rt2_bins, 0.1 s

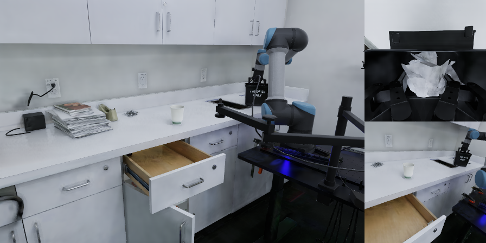R 551 -376 124, 11 2 -99, -77 -64 -9, 52. Camera -559 1314 457, 73 -62 -30, -64 -76 1

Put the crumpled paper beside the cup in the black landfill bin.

0 128 129 116 132 131 128 214
